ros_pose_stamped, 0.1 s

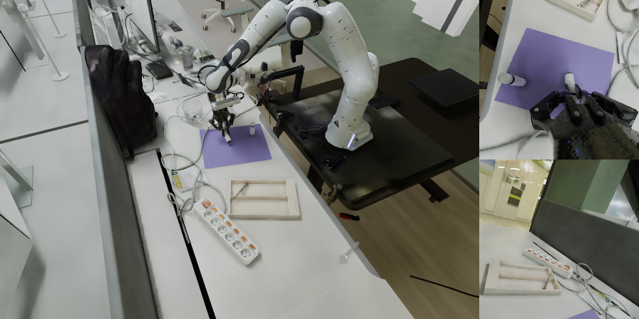R 480 -270 51, -2 46 -89, 100 5 1, 22. Camera 826 691 1018, -26 -60 -75, -92 40 0
pose: {position: {x: 0.4801, y: -0.2695, z: 0.0515}, orientation: {x: -0.670, y: -0.704, z: -0.164, w: 0.168}}
gripper: {position: 0.0223}

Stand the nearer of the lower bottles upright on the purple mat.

pose: {position: {x: 0.4742, y: -0.2598, z: 0.0625}, orientation: {x: -0.695, y: -0.710, z: -0.078, w: 0.085}}
gripper: {position: 0.0004}
